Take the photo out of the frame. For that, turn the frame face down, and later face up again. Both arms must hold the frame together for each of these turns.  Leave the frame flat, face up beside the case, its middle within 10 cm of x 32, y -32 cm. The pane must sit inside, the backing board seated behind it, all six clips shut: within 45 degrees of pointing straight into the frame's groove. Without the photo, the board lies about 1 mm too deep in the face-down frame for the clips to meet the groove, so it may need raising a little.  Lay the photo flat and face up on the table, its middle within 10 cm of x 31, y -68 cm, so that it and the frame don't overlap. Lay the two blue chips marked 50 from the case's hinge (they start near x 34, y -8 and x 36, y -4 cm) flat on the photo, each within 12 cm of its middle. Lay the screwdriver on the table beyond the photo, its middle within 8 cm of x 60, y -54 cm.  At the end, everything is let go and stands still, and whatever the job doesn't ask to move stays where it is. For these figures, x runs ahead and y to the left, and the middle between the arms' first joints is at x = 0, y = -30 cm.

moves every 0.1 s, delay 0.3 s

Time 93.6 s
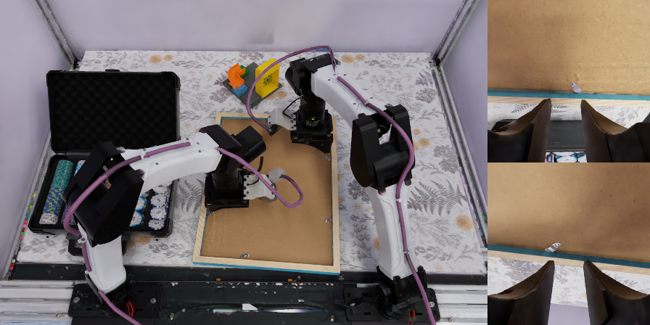C559 R551721392506599489504511599032 L481724354502600499497499400031

R487496523512499504500
R487496523512499504500
R487496522512500505500
R486496522512500505500
R487496522511500505500
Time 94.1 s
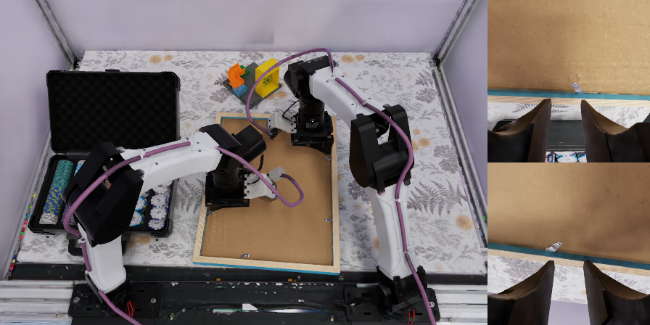C559 R551722392509599488502511599032 L481723354502600499497499400031

R488496520510500504500
R491495517509501504500
R494495514507501503500
R496494511506501503500
R497494507504501502500
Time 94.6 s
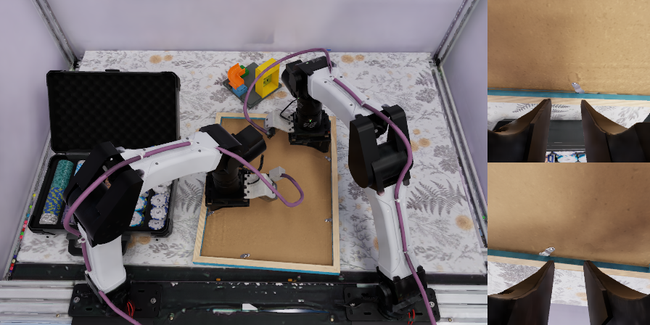C559 R549722394508599493501507600032 L481723354502600499497499400031

R498494504503501501500
R499494502
R500494501
R500494500
R501495500
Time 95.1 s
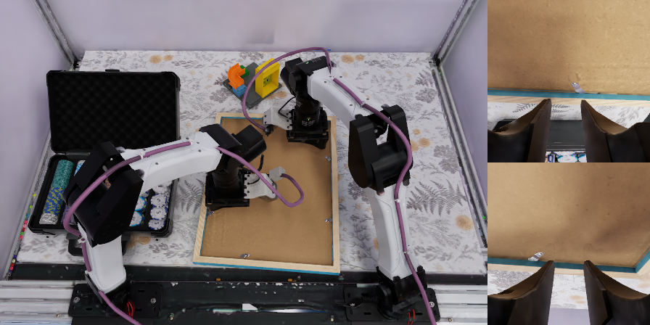C559 R548722397506600497501503600032 L481723354502600499497499400031

R501496499
R501496499
R501497499
R501498499
hold
